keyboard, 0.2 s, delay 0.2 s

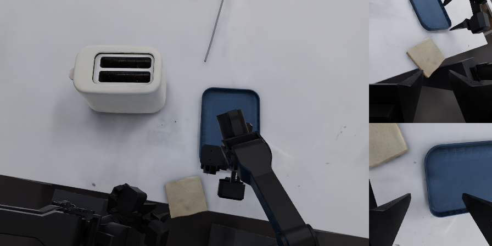R 124 851 138, 0 99 13, 15 -13 98, 86. L -63 821 8, 67 70 26, 72 -51 -47, 42. Camera 917, 0 96 27, 100 0 0

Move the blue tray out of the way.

R> d1
